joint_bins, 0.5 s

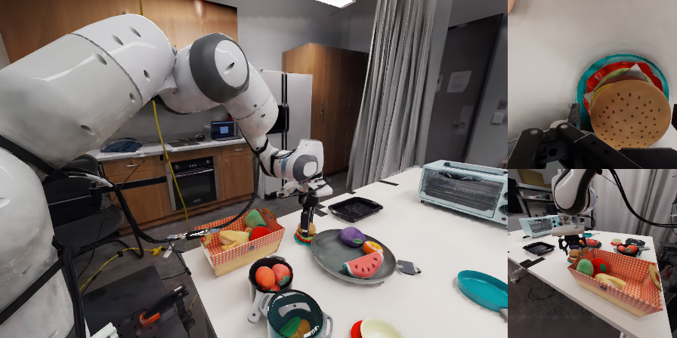R joints 17 54 -10 -86 11 137 66, 692 94 37, -2 -2 -100, 89 45 -3, 84. Camera 114 -322 486, 60 75 -28, 78 -63 -3

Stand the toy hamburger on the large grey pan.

128 128 128 127 125 129 129 255
